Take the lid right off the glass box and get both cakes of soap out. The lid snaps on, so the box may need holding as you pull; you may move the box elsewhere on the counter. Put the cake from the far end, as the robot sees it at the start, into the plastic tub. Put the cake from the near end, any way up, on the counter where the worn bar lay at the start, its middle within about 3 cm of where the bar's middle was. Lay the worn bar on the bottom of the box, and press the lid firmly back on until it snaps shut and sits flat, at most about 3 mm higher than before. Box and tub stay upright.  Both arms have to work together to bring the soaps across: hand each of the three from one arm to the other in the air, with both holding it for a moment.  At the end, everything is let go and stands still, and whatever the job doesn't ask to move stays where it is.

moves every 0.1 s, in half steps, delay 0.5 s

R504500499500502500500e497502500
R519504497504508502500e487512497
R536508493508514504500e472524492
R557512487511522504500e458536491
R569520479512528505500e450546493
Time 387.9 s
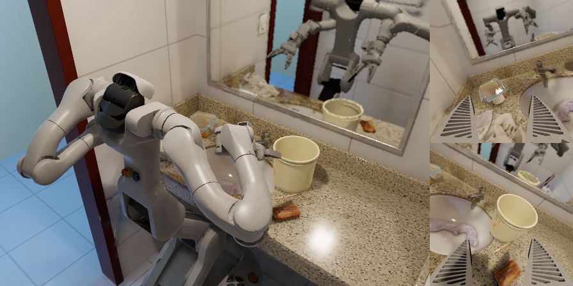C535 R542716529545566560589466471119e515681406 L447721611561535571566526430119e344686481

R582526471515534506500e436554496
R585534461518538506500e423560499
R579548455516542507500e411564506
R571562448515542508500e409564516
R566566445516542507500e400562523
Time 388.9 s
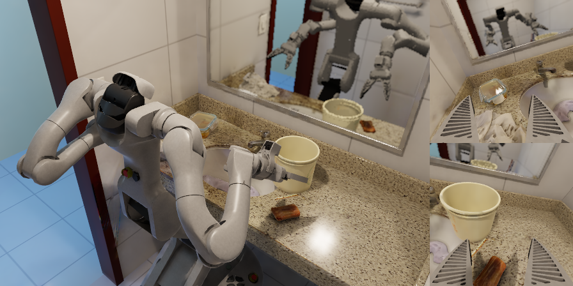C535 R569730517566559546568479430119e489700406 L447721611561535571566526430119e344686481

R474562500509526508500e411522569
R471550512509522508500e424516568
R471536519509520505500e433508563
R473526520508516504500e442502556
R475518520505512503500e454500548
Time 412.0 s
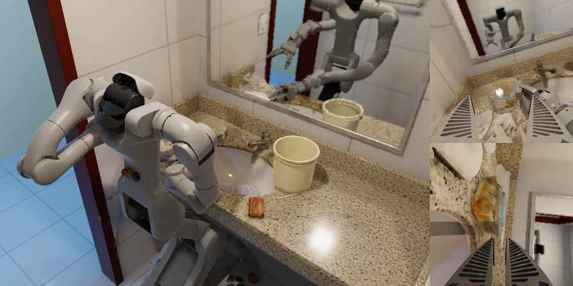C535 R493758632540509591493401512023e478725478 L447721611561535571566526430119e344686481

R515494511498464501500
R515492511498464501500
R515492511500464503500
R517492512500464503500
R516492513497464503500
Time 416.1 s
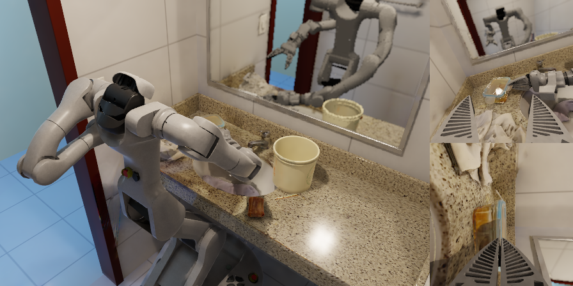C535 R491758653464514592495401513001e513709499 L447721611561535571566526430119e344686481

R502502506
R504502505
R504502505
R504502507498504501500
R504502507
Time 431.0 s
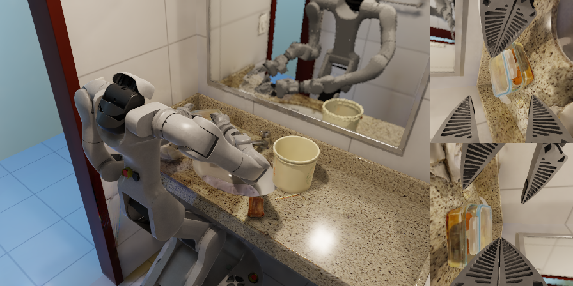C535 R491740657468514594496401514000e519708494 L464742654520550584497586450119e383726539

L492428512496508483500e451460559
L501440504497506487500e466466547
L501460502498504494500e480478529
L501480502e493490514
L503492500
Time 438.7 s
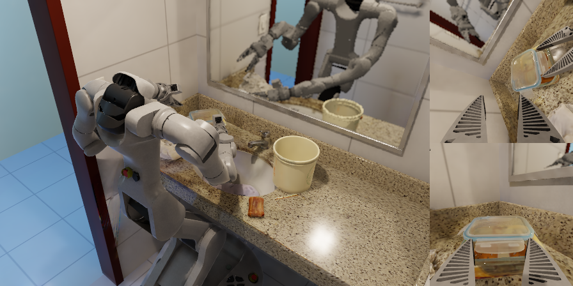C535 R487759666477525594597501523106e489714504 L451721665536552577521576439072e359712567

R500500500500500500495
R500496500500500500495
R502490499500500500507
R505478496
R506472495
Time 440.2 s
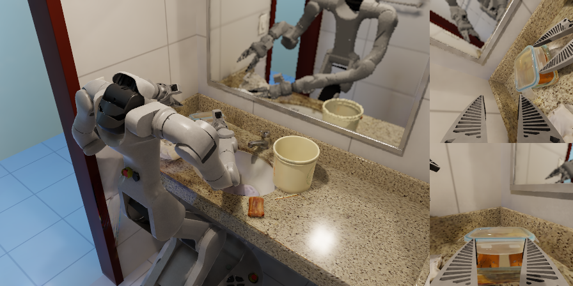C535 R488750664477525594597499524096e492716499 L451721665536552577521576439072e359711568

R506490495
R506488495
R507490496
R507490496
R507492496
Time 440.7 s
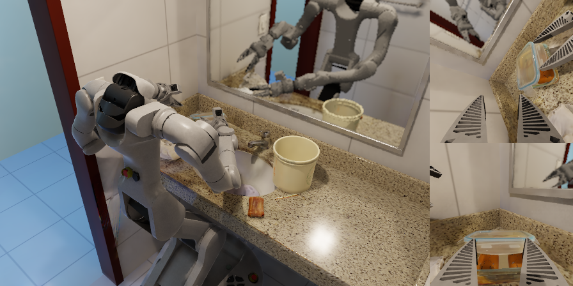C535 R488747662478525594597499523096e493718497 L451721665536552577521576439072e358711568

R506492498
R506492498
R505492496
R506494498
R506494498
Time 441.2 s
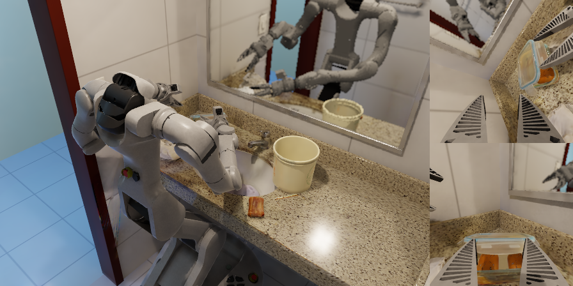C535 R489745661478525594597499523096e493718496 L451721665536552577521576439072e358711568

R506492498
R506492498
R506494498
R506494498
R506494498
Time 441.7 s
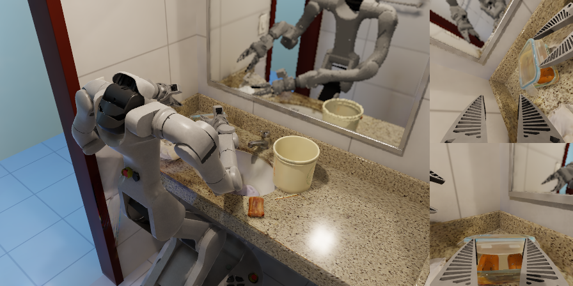C535 R489744660478525594597499523096e494718495 L451721665536552577521576439072e358711568

R506492498
R506492498
R506494498
R504498499
R506498501
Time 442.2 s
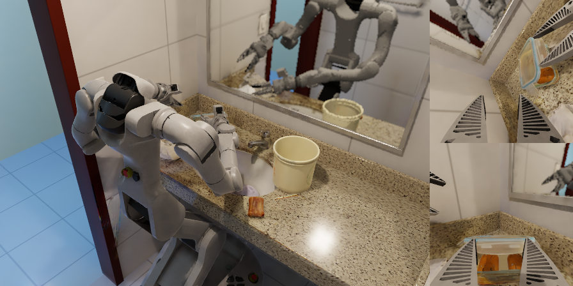C535 R489742660478525594597499523096e494719494 L451721665536552577521576439072e358711568

R506498501
R506498501
R504498502
hold
hold
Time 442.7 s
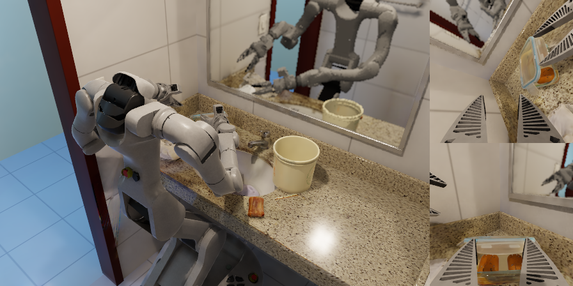C535 R489742659478525594597500523096e494719494 L451721665536552577521576439072e358711568

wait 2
R501510494494500499500
R502520490487500497500
R502516490490500498500
R502518490489500496500
R501526489486500496500
R501526489486500496500
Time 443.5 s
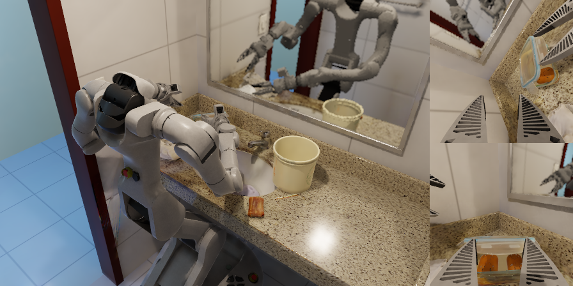C535 R490742659478526594597500523096e495719494 L451721665536552577521576439072e358711568

R496520493489498496500
R495522494489498496500
R495526494486498496500
R495530494485498497500
R495520497487500497500
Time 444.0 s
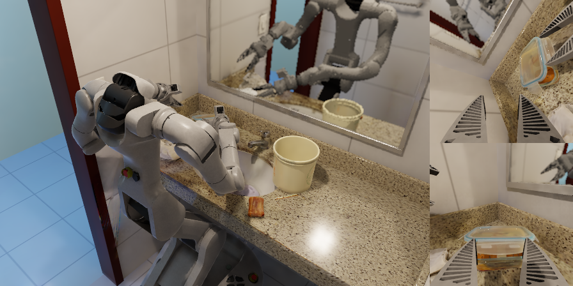C535 R491748656480536591598501522096e496718495 L451721665536552577521576439072e358711568

R495522497487500497500
R493524498486498496500
R496522498489498496500
R497508500496498498517
R494504499499498498517
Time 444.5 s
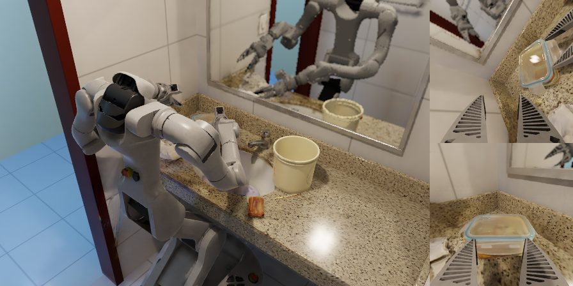C535 R492754655481547586598501522096e497716498 L451721665536552577521576439072e358711568

R494504499499498498511
R493504498
R493502498
R493502498
R494500499
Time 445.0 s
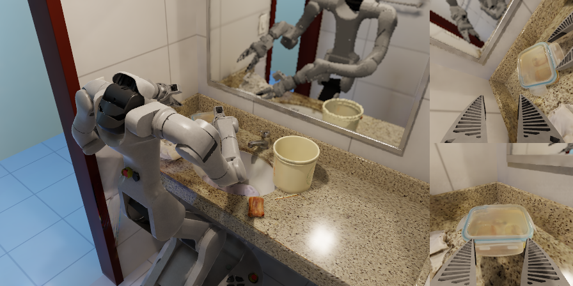C535 R492757654482553583598500522106e498714501 L451721665536552577521576439072e358711568

R499496493
R501492486
R507494481
R509498480
R507498484
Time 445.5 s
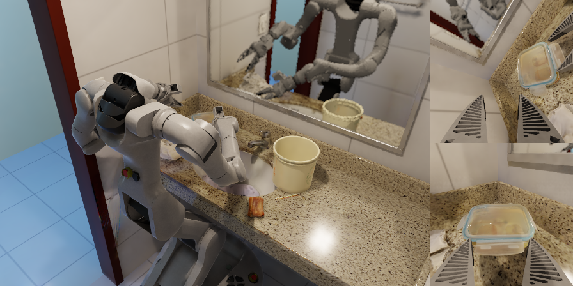C535 R491758654481554582598500522111e498714501 L451721665536552577521576439072e358711568

R506498485
R505498488
R505500488
R505498488
R505498488
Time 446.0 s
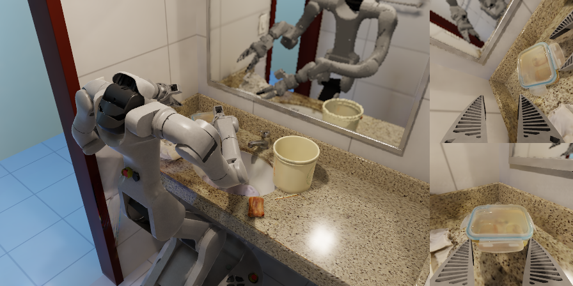C535 R491756651481554582597499523111e499715499 L451721665536552577521576439072e358711568

R504500489
R505500491
R505500491
R505500493
R505500493
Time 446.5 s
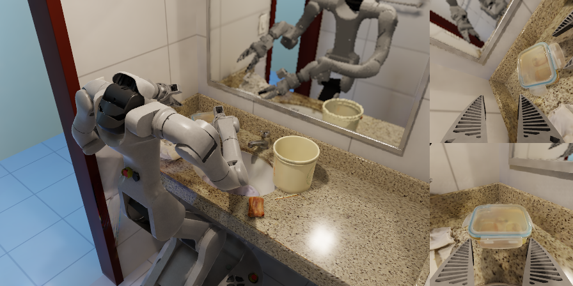C535 R492754649481554582597499523111e499716497 L451721665536552577521576439072e358711568

R505500493
R504500492
R504500492
R505500493
R505500493
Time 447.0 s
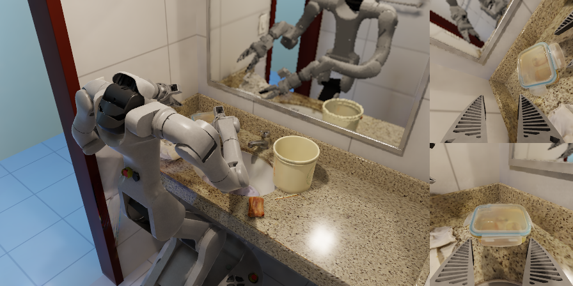C535 R492754647481554582597499523111e500717496 L451721665536552577521576439072e358711568

R505500493
R506500492
R506500492
R504500492
R503502495
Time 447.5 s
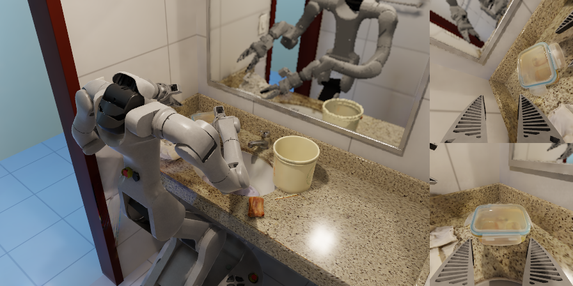C535 R492753646481554582597499523111e500717495 L451721665536552577521576439072e358711568

R503504497
R503502497
R503502497
R503502497
R504502499
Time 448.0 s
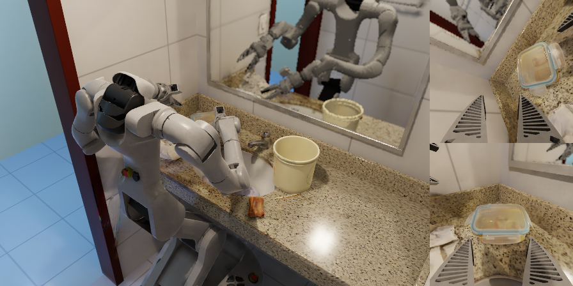C535 R493752645481554582597499523111e501717494 L451721665536552577521576439072e358711568

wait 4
R508502501500502497500e499502498
R530506508504504489500e502502496
R561510517508506472500e506502492
R582512523511506460500e512500490
R595500527516506450500e517500489
R601484531521504441500e521498485
R588472528523498434500e523498484
R567458525524490428500e526496484
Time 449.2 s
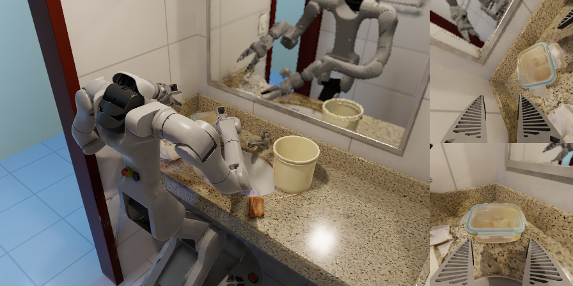C535 R497754645486553583598494521111e501717493 L451721665536552577521576439072e358711568

R535454520525484427500e527496480
R499458514524476428500e527496480
R465470505521468431500e527494480
R437488493519464435500e527494480
R417512478514460442500e526494478
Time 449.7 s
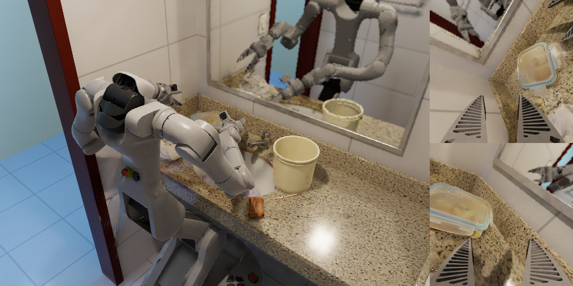C535 R520752652511540591583445513111e505717489 L451721665536552577521576439072e358711568

R408530467509460448500e525494480
R411542462507462458500e520494483
R423546460503466466500e517494486
R441542463501474476500e514494488
R464528475498484486500e509496492
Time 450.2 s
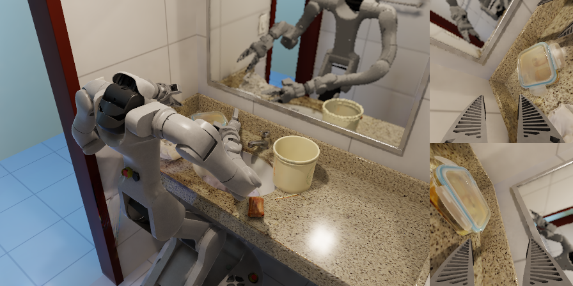C535 R514745653504515599533406513111e511717484 L451721665536552577521576439072e358711568

R484512490499492493500e504498499
R493502498
R494500499
R494500499
R494500499
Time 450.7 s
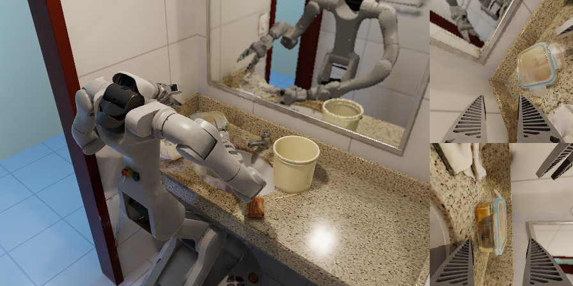C535 R495755644481514597500401514111e515716480 L451721665536552577521576439072e358711568

R494500499
R494500499
hold
hold
hold
R500500500500500500460
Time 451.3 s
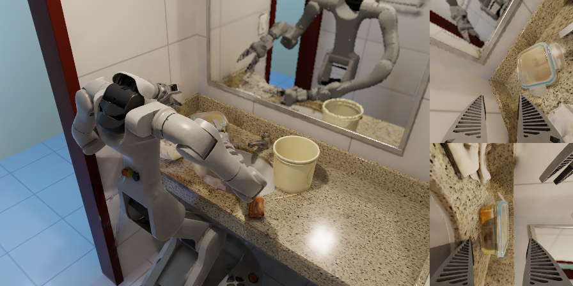C535 R494756643479514597498401514111e516715480 L451721665536552577521576439072e358711568

R500500500500500500460
R500500500500500500468
R500500500500500500493
hold
hold
hold
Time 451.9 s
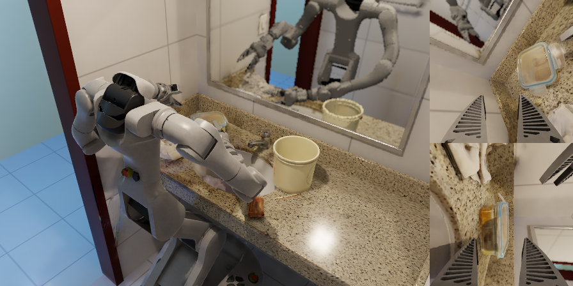C535 R494756643479514597497401514080e516715480 L451721665536552577521576439072e358711568

hold
R498500510
R496502517
R494502521
R494502518
R496500517
R494500515
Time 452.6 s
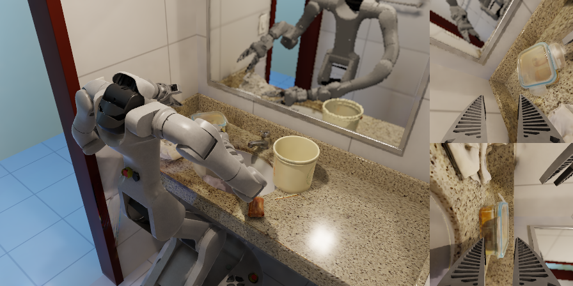C535 R494756644479514597497401514060e516715480 L451721665536552577521576439072e358711568

R495500512
R496500511
R498500510
R498500510
R495500509
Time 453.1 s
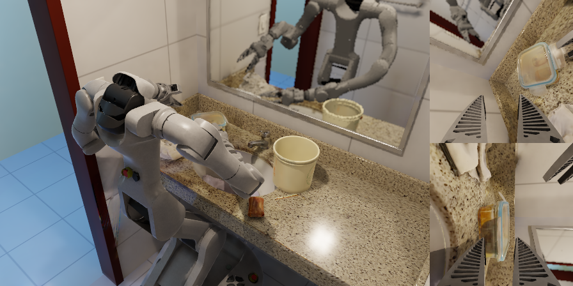C535 R493757648479514597497401514060e514715484 L451721665536552577521576439072e358711568

R496500508
R496500508
R498502507
R498500507
R498500507
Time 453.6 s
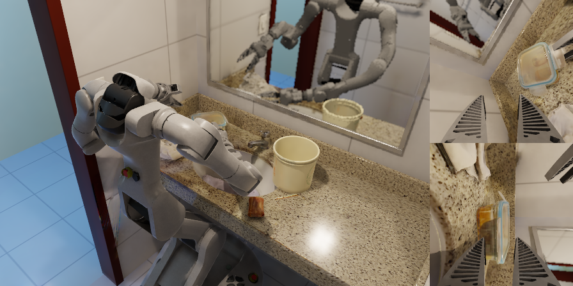C535 R493757650479514597497401514060e512715487 L451721665536552577521576439072e358711568

R498500507
R497500505
R497500505
R498500507
R498500507
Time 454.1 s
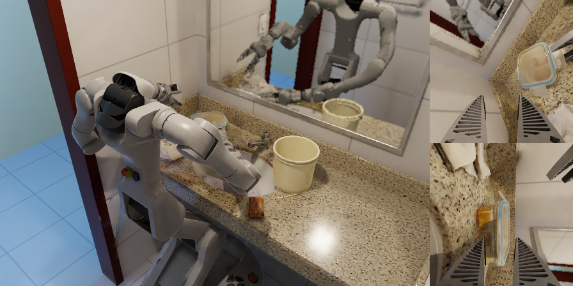C535 R492757652479514597497401514060e511715489 L451721665536552577521576439072e358711568

R499500506
R498500504
R497500505
R498500504501500502460
R500500503501500502460
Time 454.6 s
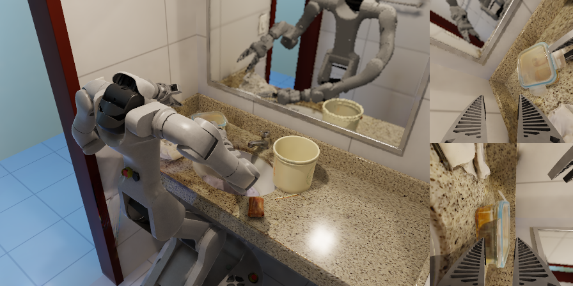C535 R492758653479514597497401514060e511715490 L451721665536552577521576439072e358711568

R500500500500502500467
R498498501498502501492
hold
R504506499
R504504499
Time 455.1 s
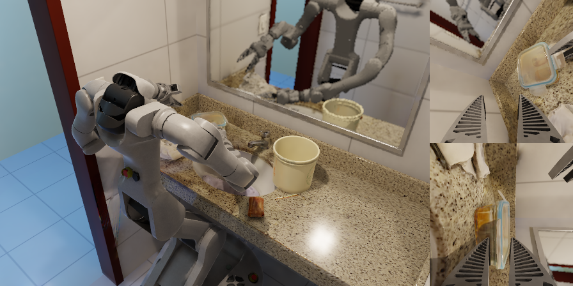C535 R492758654479514597497401513029e510714492 L451721665536552577521576439072e358711568

hold
hold
hold
hold
hold
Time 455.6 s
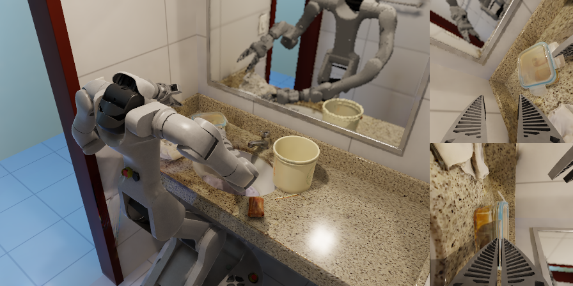C535 R491757654479514597497401514005e510714492 L451721665536552577521576439072e358711568

hold
R500500500500500500508
R500500500500500500508
R500500500500500500505
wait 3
R498498507
